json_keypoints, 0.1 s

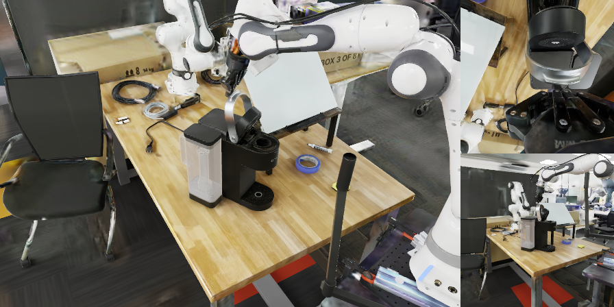R 746 151 419, 24 8 -97, -27 96 1, 0. Camera -93 885 1017, 60 -53 -61, -66 -75 0
{"arm": {"points": [717.8, 141.9, 535.0, 748.9, 141.6, 418.7, 743.6, 160.8, 418.9]}}

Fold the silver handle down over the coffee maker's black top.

{"arm": {"points": [666.0, 129.6, 548.2, 695.7, 127.7, 431.5, 690.3, 147.0, 431.5]}}
